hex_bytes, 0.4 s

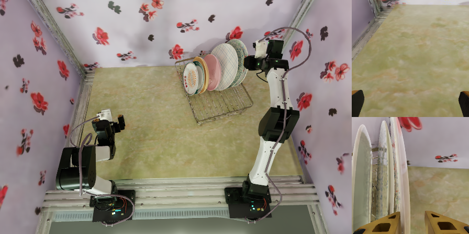R 352 761 715, -21 64 74, 98 12 17, 20. L -355 907 477, -24 41 88, 97 7 23, 93. Camera 982, -1 88 47, 100 2 0

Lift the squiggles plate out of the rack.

7F8802804800800800C7C800800800800800800000
